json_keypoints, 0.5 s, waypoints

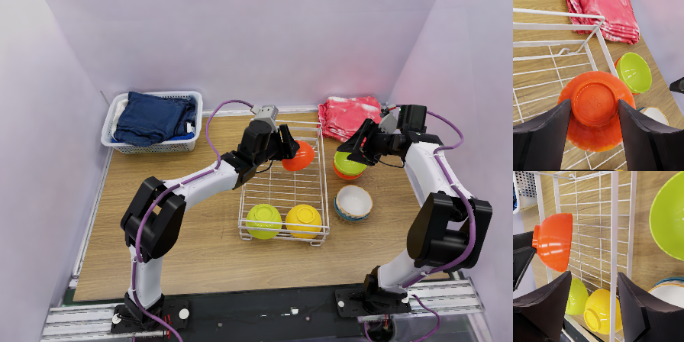R 392 -281 197, 63 49 -61, -12 -71 -70, 50. L 429 -110 195, 71 -63 -31, -44 -74 51, 52. Camera -134 25 896, 56 -3 -83, -6 -100 0
{"right": {"points": [317.3, -340.4, 269.1, 396.5, -256.8, 220.8, 388.3, -306.0, 172.3]}, "left": {"points": [344.4, -33.7, 231.9, 413.8, -136.2, 213.1, 445.1, -83.3, 176.5]}}

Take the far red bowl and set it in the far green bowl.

{"right": {"points": [302.2, -295.5, 269.8, 380.7, -199.6, 254.1, 375.9, -231.0, 192.2]}, "left": {"points": [306.3, 3.1, 281.4, 396.6, -77.4, 281.0, 405.7, -61.4, 257.0]}}
